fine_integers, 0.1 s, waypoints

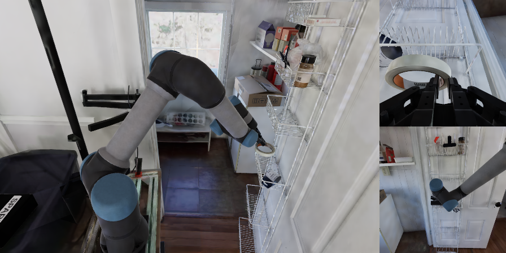R 628 425 63, 65 -14 -75, 23 97 2, 13. Camera 167 -381 672, 8 85 -53, 100 -8 2
62843,42498,6334,2885,23974,-883,1335

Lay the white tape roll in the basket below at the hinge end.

66829,42164,2834,2887,24226,-738,0
